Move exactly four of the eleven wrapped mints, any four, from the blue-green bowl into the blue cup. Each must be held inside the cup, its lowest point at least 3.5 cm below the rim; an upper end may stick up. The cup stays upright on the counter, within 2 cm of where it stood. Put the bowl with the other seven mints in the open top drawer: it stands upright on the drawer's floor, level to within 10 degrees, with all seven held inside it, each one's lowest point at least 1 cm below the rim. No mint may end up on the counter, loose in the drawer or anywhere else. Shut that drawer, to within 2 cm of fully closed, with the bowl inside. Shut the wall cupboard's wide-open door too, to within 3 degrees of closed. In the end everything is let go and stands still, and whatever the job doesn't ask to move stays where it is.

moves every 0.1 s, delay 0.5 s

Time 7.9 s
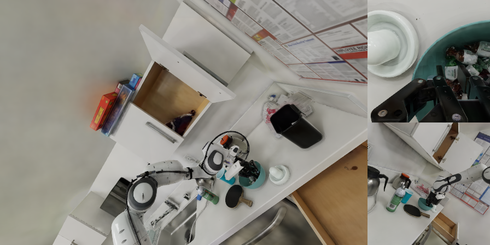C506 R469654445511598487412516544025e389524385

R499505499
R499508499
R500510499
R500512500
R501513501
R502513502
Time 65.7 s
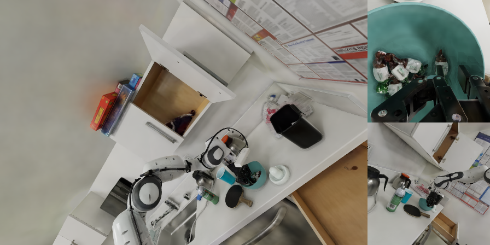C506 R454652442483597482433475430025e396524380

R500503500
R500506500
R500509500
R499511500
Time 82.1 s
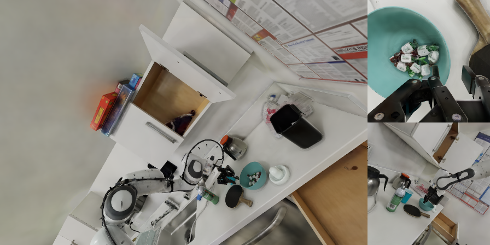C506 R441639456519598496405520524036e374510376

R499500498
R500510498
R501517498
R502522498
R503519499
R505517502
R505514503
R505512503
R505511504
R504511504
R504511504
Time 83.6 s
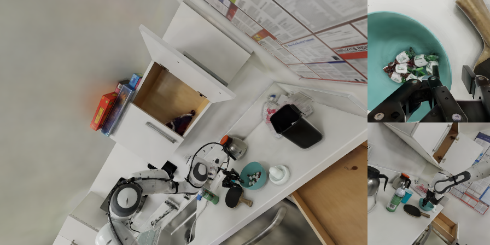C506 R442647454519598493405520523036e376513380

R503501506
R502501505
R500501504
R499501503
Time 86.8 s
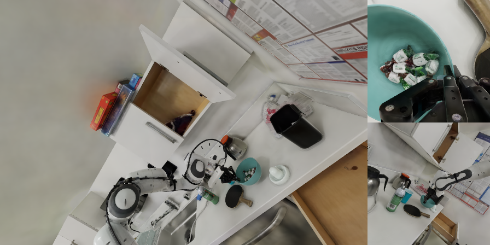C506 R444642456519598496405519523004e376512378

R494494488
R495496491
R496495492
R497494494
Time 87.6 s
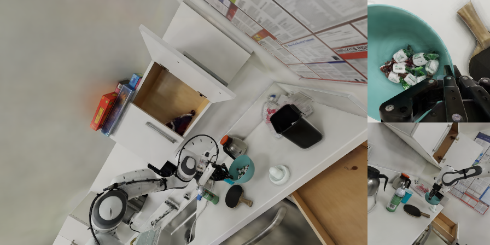C506 R442627450518598495405519523004e372505367

hold
R501502501
R501501502
R501501502
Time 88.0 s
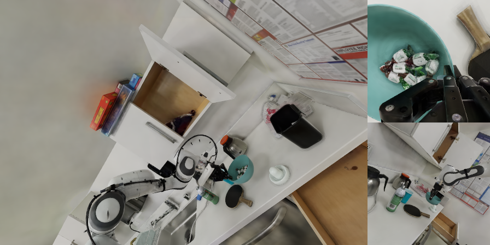C506 R441626449519598495404520522004e371504365

R501501502
R501501502
R501501502
R502501502
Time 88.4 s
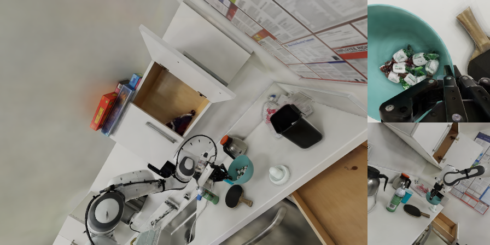C506 R441625448519598495405520523004e371504365

R509501488
R516501475
R521501463
R517500467
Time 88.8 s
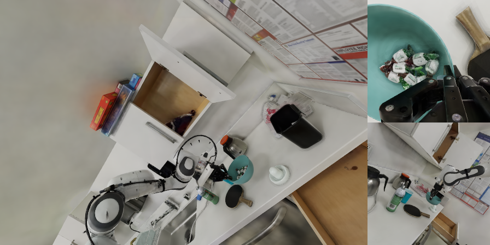C506 R441625448519598495405520523004e371504365

R516498465502497501497
R516496464503496501497
R519496460504496500497
R514496468504496500497
R515496467503496500497
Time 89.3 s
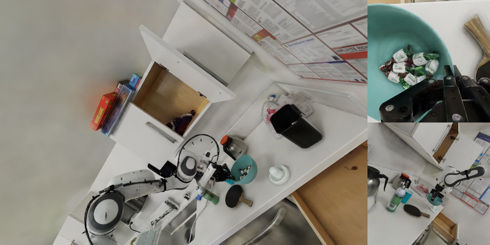C506 R445626442519598493405520525004e372503364

R515496466503496500497
R518497461503496500497
R515497469503496499497
R516497467504496499497
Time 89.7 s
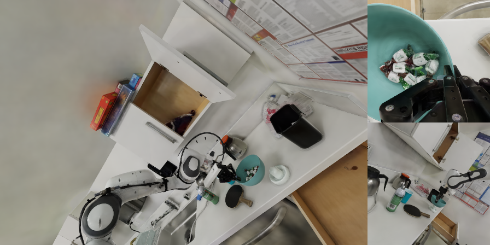C506 R451627432518598492405520526004e372502360

R516496466504496499497
R519496461503496499497
R515496469503496499497
R516496468503496499497
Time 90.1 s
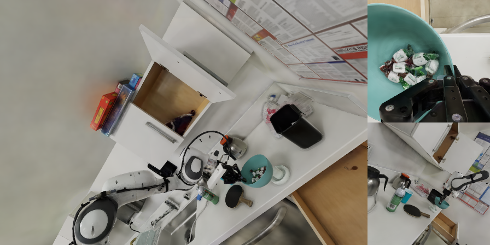C506 R457627421518598492405519526004e373501355

R517496467503496499497
R520496462503496499497
R516496470504496499497
R517496469504497499497
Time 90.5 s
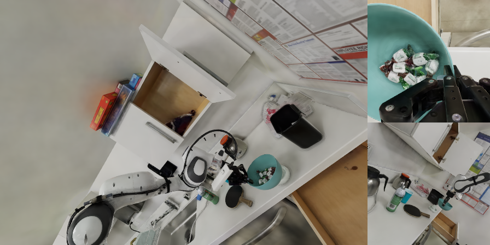C506 R462627411518598492405519526004e373500352

R517497468504497499497
R519497463504497499497
R515497472504497499497
R516501471504497499497
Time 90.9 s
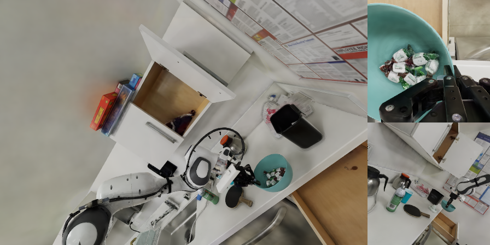C506 R468627401517598492405519525004e374500349

R517505471505497499497
R520509466505497499497
R517508473504497499497
R517518476503497499497
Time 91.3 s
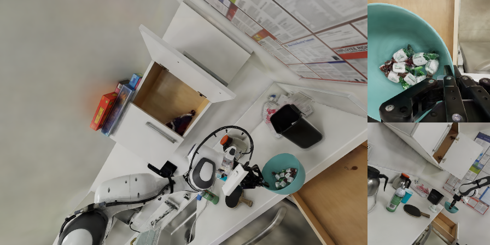C506 R473627390518598491405519525004e375500347

R517527480503497498497
R518536479503497498497
R516531482502498498497
R514535486
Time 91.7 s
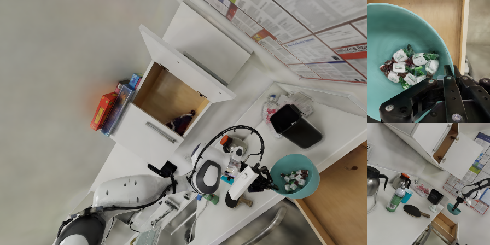C506 R478628380517598492405519525004e376500346

R512539492501498498497
R511545495502498498497
R510537496502498498497
R510540497501498498497
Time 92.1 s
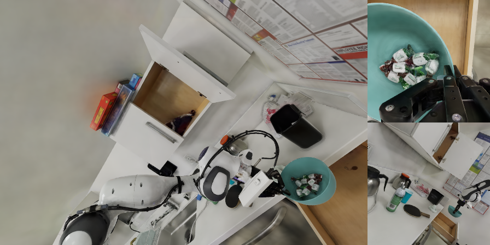C506 R481634373517598494405518525004e380501348

R510541498501498498497
R511545499502498497497
R512537499502498497497
R512539498501498497497
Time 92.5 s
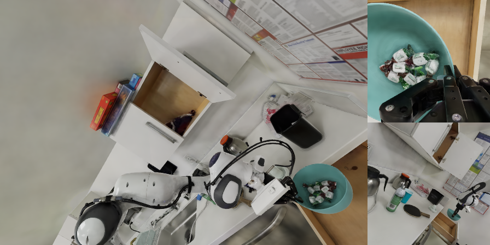C506 R482643371517598494405518525004e385505353

R512542498501498498497
R512546499501498498497
R511538498502499498497
R512540497501499497497
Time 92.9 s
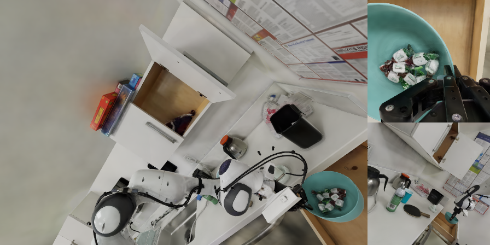C506 R482657370516598494405517525004e393510359

R512540497502499497497
R511540498502499497497
R510532498502499498497
R510529497501499498497
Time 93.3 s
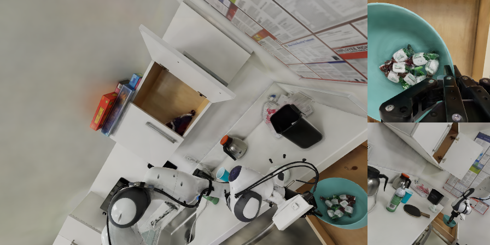C506 R482668370516598494404517524004e401517363

R510524498501499497497
R510521499502499497497
R509518499502499497497
R508516498502499497497
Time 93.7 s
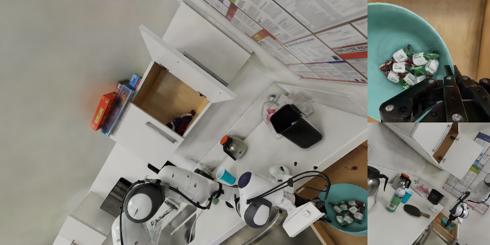C506 R482679370516598494404517524004e408524365

R508514497501499497497
R508513497
R508512497
R507512497
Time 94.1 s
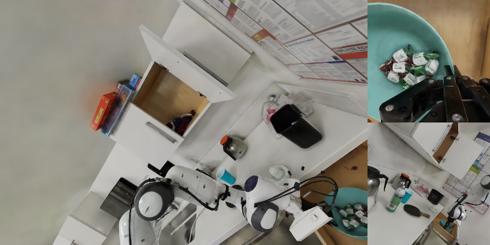C506 R482685370516598494404517524004e412529366

R507511497
R507508497
R507506497
R507504497
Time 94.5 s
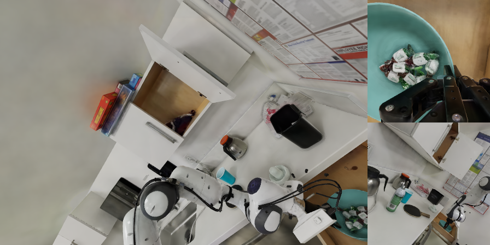C506 R483689370517598494404518524004e414532367

R506502497
R506502497
R506502497
R505502497
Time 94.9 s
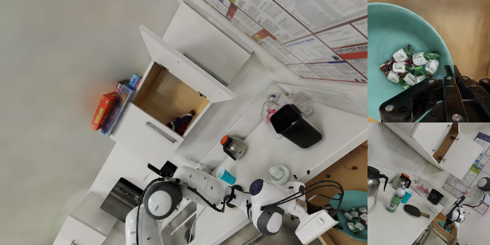C506 R483692371517598494404518523004e415534367

R503502497
R502501499
hold
hold
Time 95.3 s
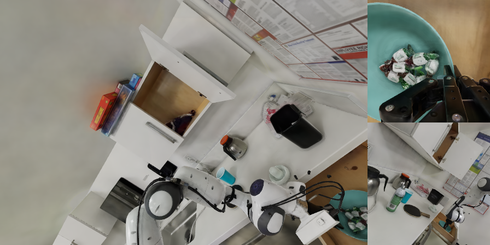C506 R484692371518598494405519524004e416535367

hold
hold
hold
hold
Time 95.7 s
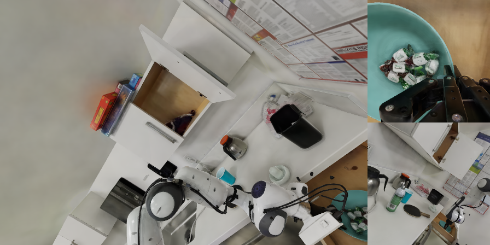C506 R485693369519598495405520523004e417535366

R499500500500500501527
R499500500500500501527
R499500500500500501523
R498500499500500501514
R498500499
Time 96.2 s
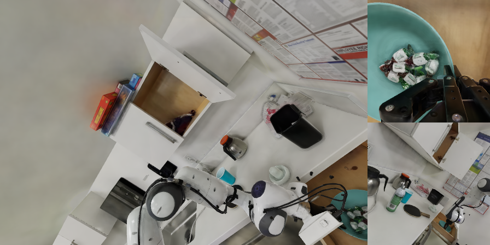C506 R485693370519598495405520523004e417535366

R498500499
R498500499
R498500499
R498500499
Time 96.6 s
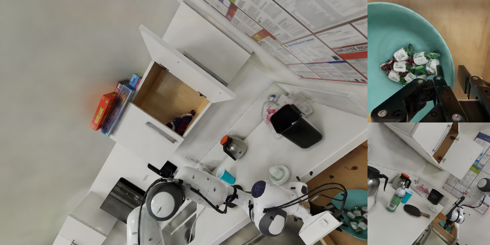C506 R485692370519598495405520523025e417535366

R498500499
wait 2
R496480501
R492461503
R490443498
R487431494501500500500
R488437481504499501500
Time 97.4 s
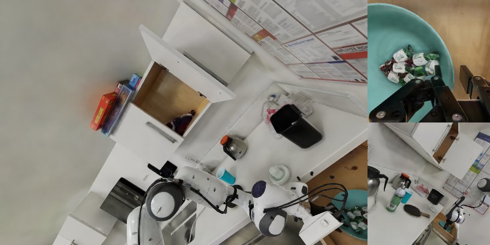C506 R485693370519598495405519523030e417535366

R490448469507499501500
R493460458510499502500
R495474465508499502500
R498478464508499501500
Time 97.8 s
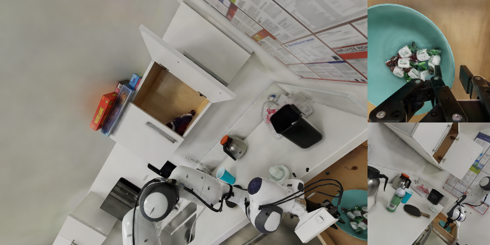C506 R485688370519598496405519523030e415531365

R500480468509499501500
R500479468510499501500
R500482473508499501500
R500484469509500501470
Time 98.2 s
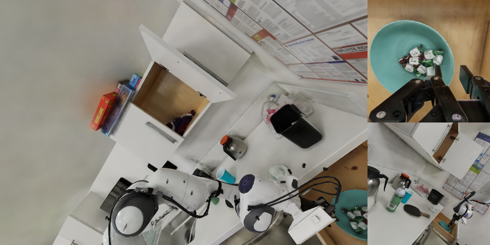C506 R484671362517598502404516524030e408518352

R500487467510499502470
R501489463511499502474
R503492469508500501484
R502497468509500501494
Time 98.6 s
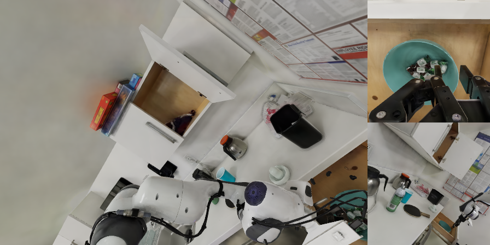C506 R485667352516598510404513524030e407515339

R500502469510500501500
R499506467511499501500
R501508471509500501500
R503511474508500501500
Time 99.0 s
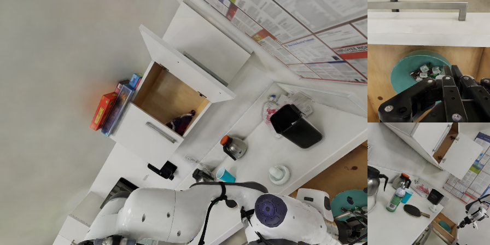C506 R486663339514597520403508524003e404513326

R504512480507500501500
R504512484507500501500
R504511486506501501500
R504510488506501501500
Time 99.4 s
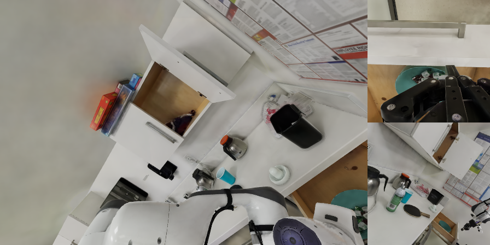C506 R484662327512595529403505524000e402513318

R504509491505501501500
R504509492504501500500
R504509493504501500500
R503508493503501500500
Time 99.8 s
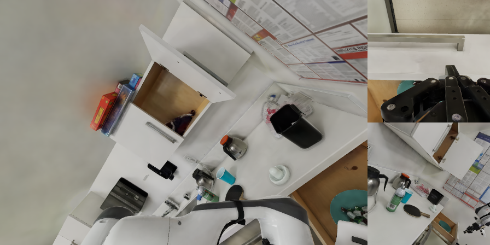C506 R484664320511593535403503523000e402515312

R503508493503501501500
R503507495503501501500
R503507497
R503507498
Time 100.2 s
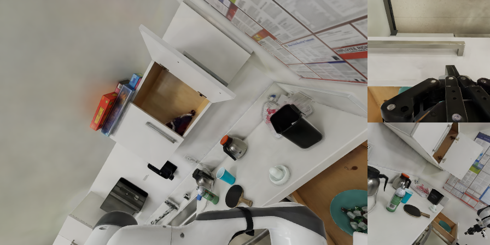C506 R484665316510592538403501523000e403517308

R503506500
R503506500
R502506500
R502506500
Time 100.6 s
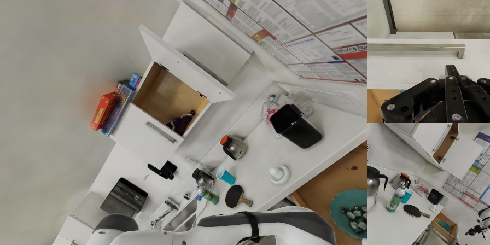C506 R484665314510591540403501523000e403518307

R501504500
R501502499
hold
hold
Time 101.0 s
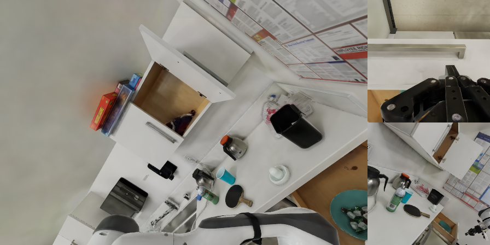C506 R484666314510591541403501523000e403519306

hold
hold
hold
R499514501
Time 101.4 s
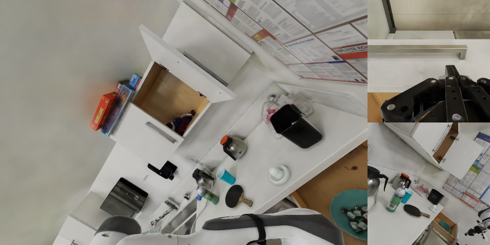C506 R484667314510590541403500523000e404520305

R499529500
R500544500
R502540499
R504545497
R506547497
R507550496498500497500
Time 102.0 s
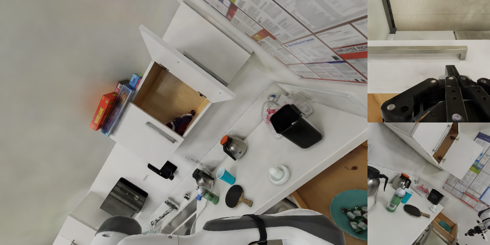C506 R484667313510590541403500523000e404520305

R508549503498500497500
R510546510498500498500
R513533520498500498500
R515520528498499497500
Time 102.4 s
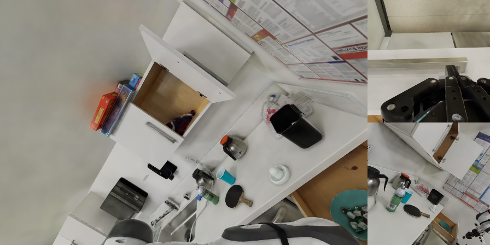C506 R483677314508590543403497524000e409526302

R517510536497500497500
R518503542498500497500
R515500535
R516499542
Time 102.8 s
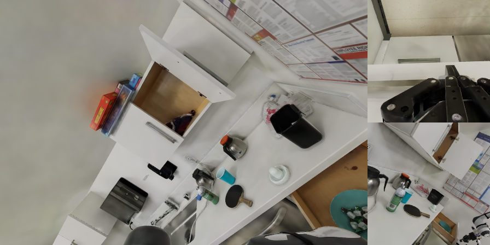C506 R483690315508590543403497524000e415536299

R517498547
R518498549
R519498554
R520498557
